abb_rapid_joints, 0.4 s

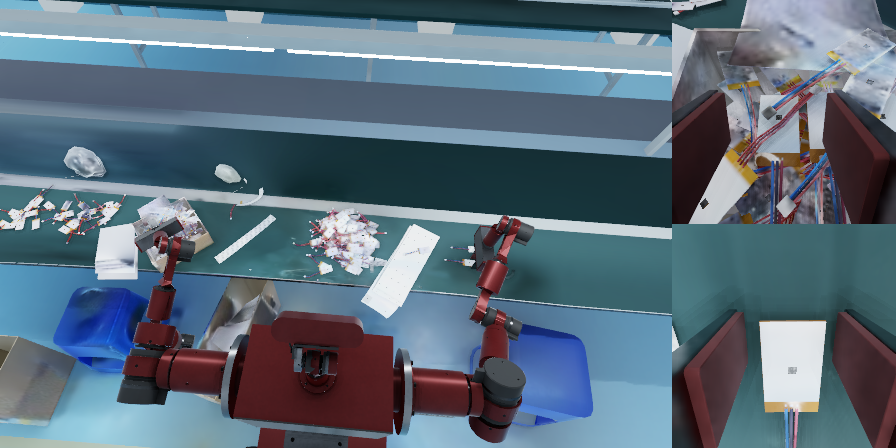R joints 146 -69 -78 -50 1 109 70, 566 -560 16, 0 0 -100, -100 6 0, 38. L joints -100 -72 93 -115 18 88 -43, 547 692 132, 57 52 -63, 67 -74 0, 41. Camera -136 -41 1335, 53 3 -84, 8 -100 1
T_ROB_R: MoveAbsJ [146.3,-69.3,-77.6,-50.3,0.6,109.0,69.5], vmax, fine, tool0;
T_ROB_R: g_MoveTo 37.9;
T_ROB_L: MoveAbsJ [-100.1,-72.5,93.0,-114.8,17.5,87.8,-43.2], vmax, fine, tool0;
T_ROB_L: g_MoveTo 41.3;

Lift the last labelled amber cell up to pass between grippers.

T_ROB_R: MoveAbsJ [146.0,-69.3,-77.5,-50.1,0.7,108.6,69.7], vmax, fine, tool0;
T_ROB_R: g_MoveTo 22.2;
T_ROB_L: g_MoveTo 41.7;
